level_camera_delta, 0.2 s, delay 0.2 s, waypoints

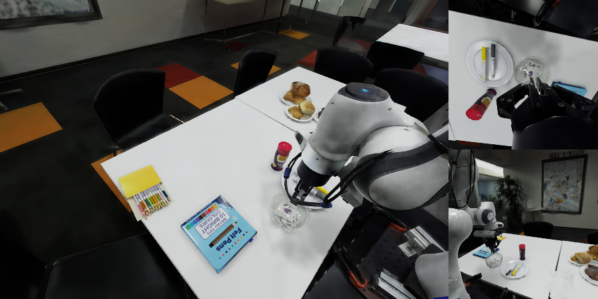R 245 493 304, 0 100 0, -60 0 -80, 14. Camera 607, 5 71 70, 100 -8 0

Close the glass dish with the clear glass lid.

R502510499499499500486
